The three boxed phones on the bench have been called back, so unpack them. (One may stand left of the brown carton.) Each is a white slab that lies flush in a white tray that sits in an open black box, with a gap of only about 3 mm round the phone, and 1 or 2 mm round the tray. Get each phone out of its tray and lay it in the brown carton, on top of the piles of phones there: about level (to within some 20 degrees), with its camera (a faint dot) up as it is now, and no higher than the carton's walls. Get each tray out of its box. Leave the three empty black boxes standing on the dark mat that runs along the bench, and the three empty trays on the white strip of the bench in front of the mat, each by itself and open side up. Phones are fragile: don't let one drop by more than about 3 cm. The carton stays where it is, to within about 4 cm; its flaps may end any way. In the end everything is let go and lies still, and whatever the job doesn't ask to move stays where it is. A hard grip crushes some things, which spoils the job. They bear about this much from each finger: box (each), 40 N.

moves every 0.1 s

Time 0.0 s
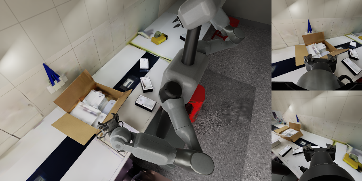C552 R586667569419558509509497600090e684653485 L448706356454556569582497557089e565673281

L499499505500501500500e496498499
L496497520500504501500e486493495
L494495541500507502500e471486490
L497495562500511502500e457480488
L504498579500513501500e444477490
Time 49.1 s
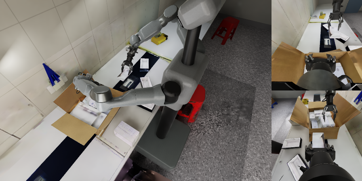C552 R475741483468583454417499556072e574626530 L428743461530574560587504451082e458651354

L582472564500507499500e500462526
L582480545496506500500e502462525
L578489526494505501500e504463521
L567495511493504501500e506467517
L551500501493503501500e505475513
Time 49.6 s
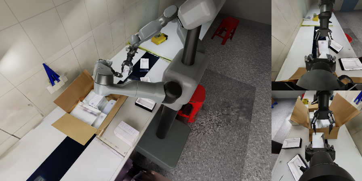C552 R475741483468583454417499556072e574626530 L464736478534578552584501445082e459634364

L530501498496502502500e504485508
L513501498e502493503
L503501499
hold
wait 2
L501502502
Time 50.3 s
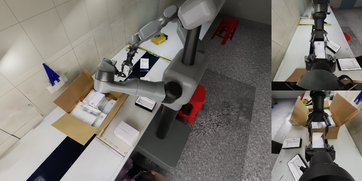C552 R475741483468583454417499556072e574626530 L469736478533580550583501444082e460631366

L502504503
L502505503
L501505503
L501505504
L501504504
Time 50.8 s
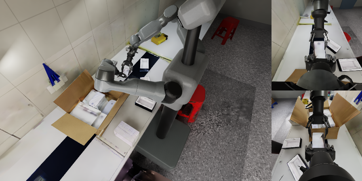C552 R475741483468583454417499556072e574626530 L470738479533580550583501444082e460632368

L501503503
L501503503
L501503504
L501503504
L501503504
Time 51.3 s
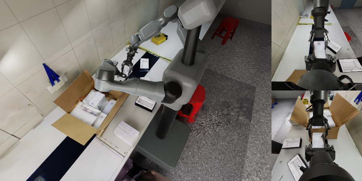C552 R475741483468583454417499556072e574626530 L471740480533580550583501444082e459633369

L501504503
L502504504
L501503504
L501502503
L500501502
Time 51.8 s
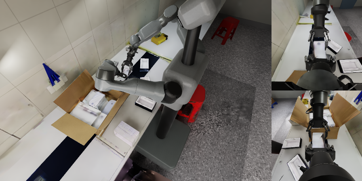C552 R475741483468583454417499556072e574626530 L472742481533580550583501444082e459634370

hold
L499499501500500500475
L499499501500500500475
L500500501500500500483
L501500501500500499487
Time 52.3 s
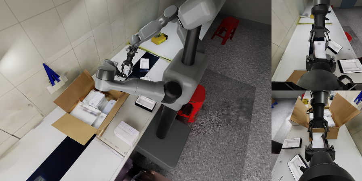C552 R475741483468583454417499556072e574626530 L471742481533580550583501444072e459634371

L501500501500500499487
L500499500500500500486
hold
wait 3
R500500499500500500514
R500500499500500500512
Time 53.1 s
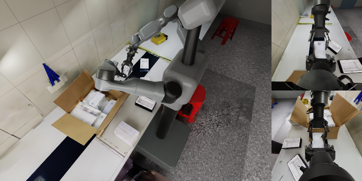C552 R474741483468583454417499556077e574626530 L471742481533580550583500444072e459634371

R500501500500500500509
hold
hold
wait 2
R503494504
R506487508
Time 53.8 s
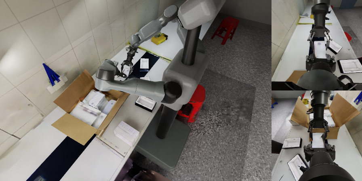C552 R475739484468583454417499556083e575625530 L471742481533580550583500444072e459634371

R507479513
R508476515
R508474516500500501460
R509473517500500501460
R506483511500501500468
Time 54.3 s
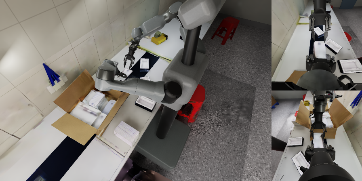C552 R479728490468583454417499555048e582621531 L471742481533580550583500444072e459634371

R501493505500501500488
hold
hold
hold
L484502492500498499490e499501494
L443506469501494499490e499502479
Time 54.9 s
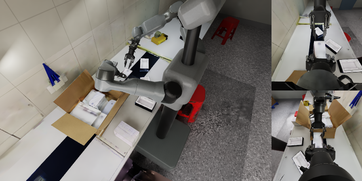C552 R479727491468583454417499556041e583620531 L468742479534579550583500444072e459634368

L395512435500488500490e499503463
L374514405498485501490e501504455
L422509437499491502490e501503473
L441507440499493502490e502502478
L460503449499497500490e502502482
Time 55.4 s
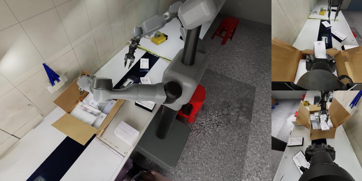C552 R479727491468583454417499556041e584620531 L427746446527580554590499457072e459636354

L465504460498495502490e502502486
L492500493
L501499503
hold
hold
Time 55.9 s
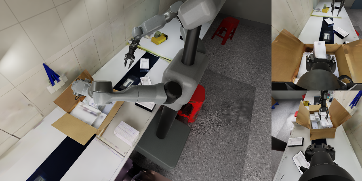C552 R479727491468583454417499556041e584620531 L421747440524580554591500459072e459636351

hold
L496503497e499503502
L485509489500501499490e497510506
L474517478500503499490e495519511
L467522469500503501490e495523512
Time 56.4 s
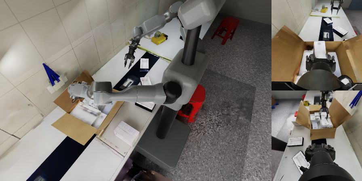C552 R479727491468583454417499556041e584620531 L416751435528579554590499455072e458641353

L469520468499503502490e496522510
L478513477e497516506
L489505491e499507503
L497501499
L499500500
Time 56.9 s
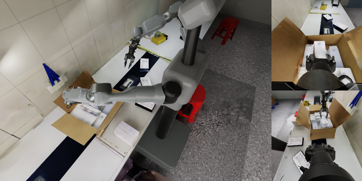C552 R479727491468583454417499556041e584620531 L409756427527580553589500454072e457646356

hold
hold
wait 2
L500505500
L500510500
L500510500
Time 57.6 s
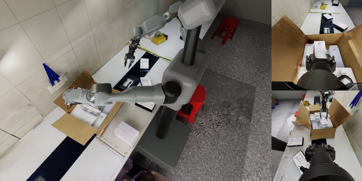C552 R479727491468583454417499556041e584620531 L409758427528580553589500453072e457648356

L499508500
L499507501
L500507501
L500506501
L499503501
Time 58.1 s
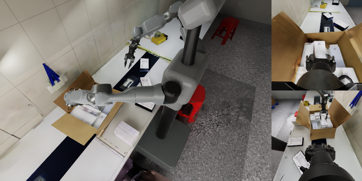C552 R479727491468583454417499556041e584620531 L409762427528580553589500454072e457650358

hold
L499499501500500500514
L499499501500500500511
L499500501500500500509
hold
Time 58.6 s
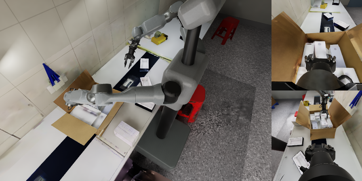C552 R479727491468583454417499556041e584620531 L408762427527580553589500454082e457650358

hold
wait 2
L500494500
L500488500
L500484499
L501489498
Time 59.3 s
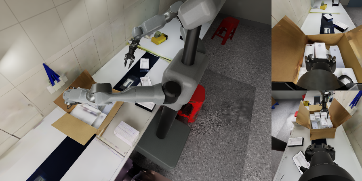C552 R479727491468583454417499556041e584620531 L408757428527580553589501454082e457648357

L501491498
L501490498
L500493498
L501498498
L502501498
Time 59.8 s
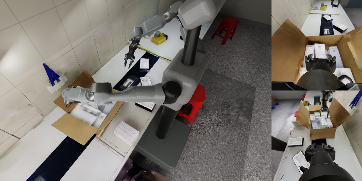C552 R479727491468583454417499556041e584620531 L409754428528580553588500453082e458644356

L500501498
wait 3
L497487498e501492497
L492453496e504473494
L488414495e510453489
L489393492e516443484
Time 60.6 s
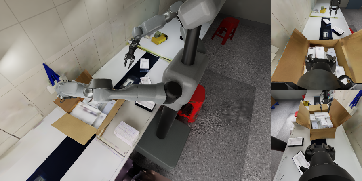C552 R479727491468583454417499556041e584620531 L407737426528581552589499454082e459636354

L497401489e518449483
L502434490e515466487
L503473496e507486494
L503497499
L502502500
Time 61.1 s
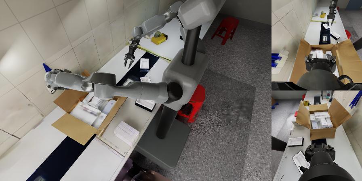C552 R479727491468583454417499556041e584620531 L406708422527580553589500454082e465621348

L502501500
L501501500
hold
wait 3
R500504507501500501500e501502501
R499515525504498503500e500506503
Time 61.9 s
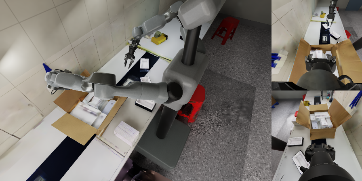C552 R479728493467583454416497554041e584621531 L406709422528580553589500454082e465621348

R500530550508496504500e497512504
R508546572512494503500e496518506
R521558586514491501500e496523507
R538565594515488498500e496526508
R555567596516486494500e497527508
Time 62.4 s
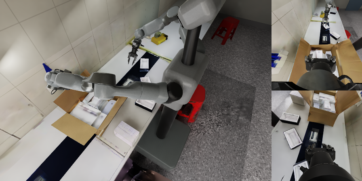C552 R490753531472591469407483534041e582630534 L406709422528580553589500454082e465621348

R570564592515485491500e498526507
R577555582513485489500e499524506
R577544570510486487500e500521505
R563530552507489489500e500517503
R541518532504494493500e500511502
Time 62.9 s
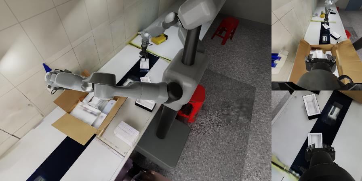C552 R524774564496598481400497507041e582640536 L406709422528580553589500454082e465621348

R517508512502498497500e500505501
R503502503
hold
hold
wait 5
R501512499
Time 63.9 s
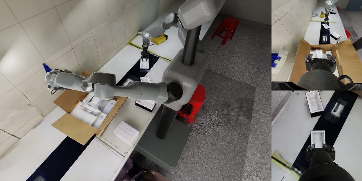C552 R527776566497598483400498506041e582641537 L406709422528580553589500454082e465621348

R502523498
R504526498
R502522499
R500512499
R501505499e502506501
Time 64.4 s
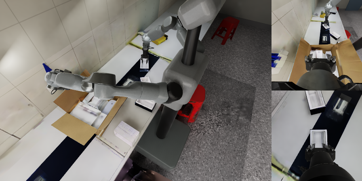C552 R528785566498598483400499506041e579646537 L406709422528580553589500454082e465621348

R499501500500500500534e503504501
R501501500500501500534
R503501502500501499524
R502500501500500499515
R501500501500500500515
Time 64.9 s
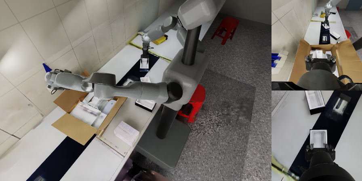C552 R528785566498598483400499507059e580647537 L406709422528580553589500454082e465621348

R500500500500500500515
R501493502500501500515
R502485505500501500515
R507488518500506500515
R513495529500510500515
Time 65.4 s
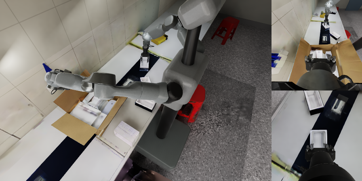C552 R529781570497598482401499511059e582646537 L406709422528580553589500454082e465621348

R513500525500508500515
R513501525500508500515e511513504
R513500529500509500515e511516504
R511500525500508501515
R512498523500508500515
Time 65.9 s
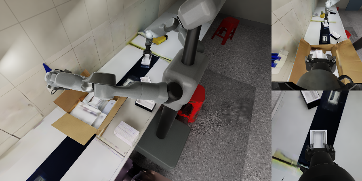C552 R535781582495598483403499525059e586651539 L406709422528580553589500454082e465621348

R510494522500508500515
R510493522501507500515
R506480512500503500515
R502466504500501500515
R497473502501501502515e515485502
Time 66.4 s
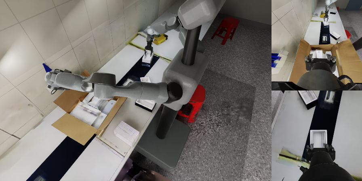C552 R539772588494599484405500532059e589650539 L406709422528580553589500454082e465621348

R497489501500500502515e510496501
R500499499499500501515
R500500500500500500515
R500500500500500500515
R500499500500500500515
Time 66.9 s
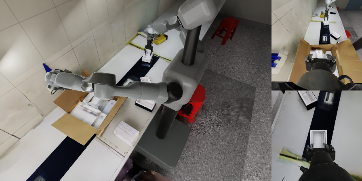C552 R538771588493598484405499532059e592648539 L406709422528580553589500454082e465621348

R500499500500500500515
R511500491500500500515
R523500481500500500515
R530499476499501500515
R519498485499501501515
R517498485499500501515
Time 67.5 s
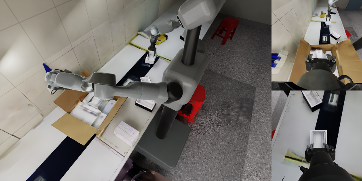C552 R548771581493598484405499532059e604643539 L406709422528580553589500454082e465621348

R523499481500500500515
R529500475500500500515
R519499482499500501515
R518499482499500502515
R524499481500500501515
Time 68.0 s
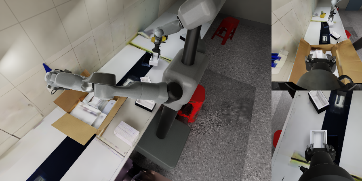C552 R559771571494599484405499531059e620642537 L406709422528580553589500454082e465621348

R528500475499501501515
R518499482499501501515
R516503482499501501515
R522507480500500500515
R526510476499500500515
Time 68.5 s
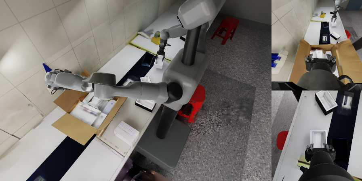C552 R571773562495599484405500531059e638647533 L406709422528580553589500454082e465621348

R516507482499501501515
R507512489499501502515e515514493
R504516493500500501515
R507518494500500500515
R507515495500500499515
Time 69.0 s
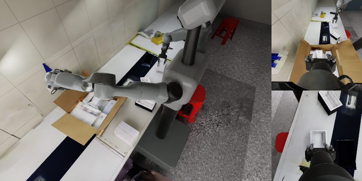C552 R575779557492598484405498532059e644653530 L406709422528580553589500454082e465621348

R506512497500500499515
R503510499500499499515
R502508500500500499515
R502507500500500499515
R502507500500500500515
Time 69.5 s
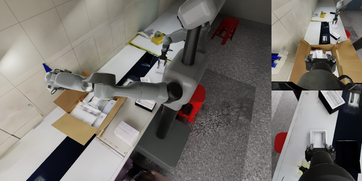C552 R576783556492598484405498532059e641651531 L406709422528580553589500454082e465621348

R502506501500499499515
R502506501500499499515
R501505501500500499515
R502503500500500499515
R502501501500500500515
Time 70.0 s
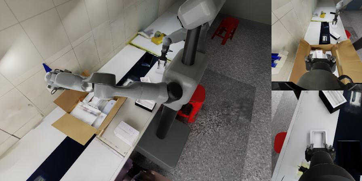C552 R576785556493598483405499532059e639650533 L406709422528580553589500454082e465621348

R501501501500500500480
R501501501500500500480
R501500501500500500484
R500500501500500500495
hold
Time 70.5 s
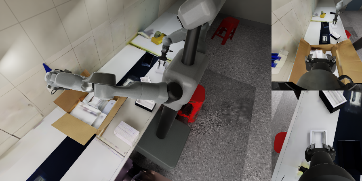C552 R576786557493598483405499532041e640650532 L406709422528580553589500454082e465621348

hold
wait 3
R500478500
R499456499
R480465487500499504500
R470484475500496505500
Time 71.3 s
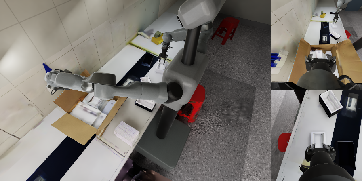C552 R574775554494598483405499530041e648656528 L406709422528580553589500454082e465621348

R476494468499493501500
R485497480500495500500
R486499480500495500500
R483501474500494500500
R480501468499492499500
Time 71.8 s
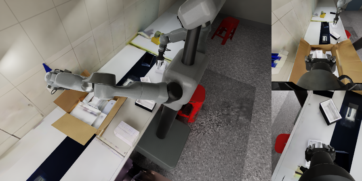C552 R564774541494598482402498522041e642650531 L406709422528580553589500454082e465621348

R488501478500494499500
R489501479500495499500
R483501473500494500500
R480501468500492499500
R487500478500494499500
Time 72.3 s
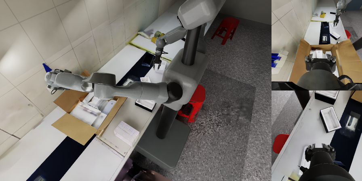C552 R556774529496598481401499512041e630643535 L406709422528580553589500454082e465621348

R487500478499494499500
R482501473499494500500
R478501468500493500500
R487500478500495500500
R487500477500494500500
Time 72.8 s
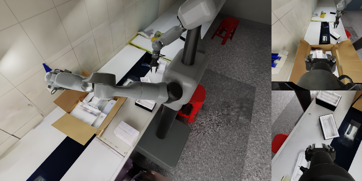C552 R549775518498598480400499504041e618640538 L406709422528580553589500454082e465621348

R482501473500494500500
R478500466499492500500
R486500478499494499500
R487501478500495499500
R482501473500494500500
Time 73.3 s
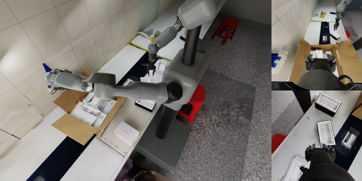C552 R540775507500598480400499495041e605638539 L406709422528580553589500454082e465621348

R480500469499493500500
R486500478500495500500
R489501482500495500500
R489501482499496500500
R489500483500496500500
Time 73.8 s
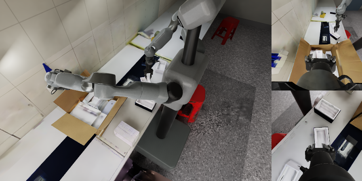C552 R533776496502598479401499487041e593638538 L406709422528580553589500454082e465621348

R491500488
R493500489500498500500
R495500491
R495500493500498500500
R495500494
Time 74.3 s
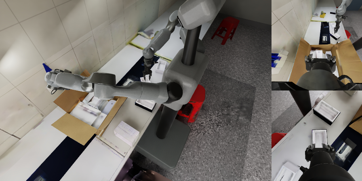C552 R530776492503598479401500484041e588638537 L406709422528580553589500454082e465621348

R495499495
R495499495500499501500
R495500495
R497500496
R499500498
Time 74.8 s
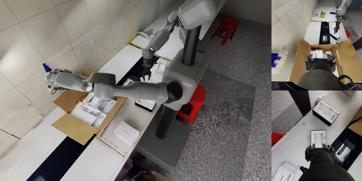C552 R529776490502598479401499483041e585638537 L406709422528580553589500454082e465621348

hold
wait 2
R500510496499499500500
R500521494
R501524496
R501521498
